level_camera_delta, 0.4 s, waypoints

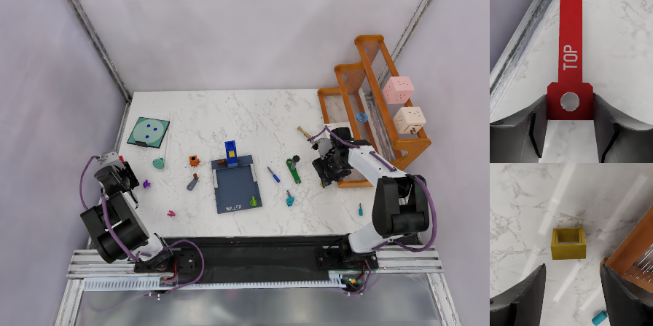R 307 905 443, -8 97 21, 89 -2 46, 52. L -466 909 461, -38 51 77, 90 0 45, 41. Camera 953, -1 87 50, 100 1 0

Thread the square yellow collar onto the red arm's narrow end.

R494494504502499505501 L501502499499500499459
